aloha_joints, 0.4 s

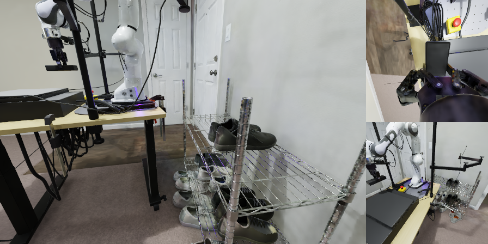R joints 149 -6 6 -135 -2 126 -17, -433 204 260, 3 2 -100, -11 -99 -2, 66. Camera -47 -1039 217, 34 88 -33, 93 -36 -1
[2.601, -0.113, 0.112, -2.351, -0.034, 2.207, -0.290, 0.75]

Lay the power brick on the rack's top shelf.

[2.556, -0.629, 0.173, -2.498, 0.088, 1.858, -0.213, 0.30]
